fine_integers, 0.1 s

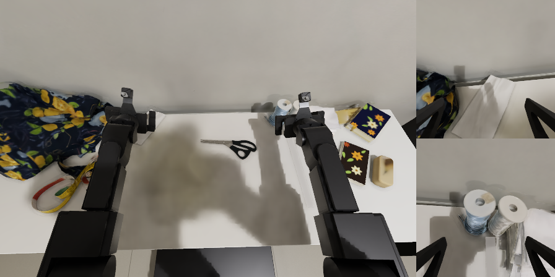R 606 -263 119, 81 -7 -58, 3 -99 15, 99. L 613 277 140, 85 10 -51, 0 -98 -18, 99. Base. Camera 220 25 642, 50 1 -87, 1 -100 -1
60575,-26273,11949,26787,1439,13788,9907,61251,27699,14000,-26005,1263,-14548,9904,0,0,0

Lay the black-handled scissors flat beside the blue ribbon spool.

59772,-24669,11322,27235,3171,12870,9908,61257,27686,14003,-26009,1258,-14556,9904,0,6,0
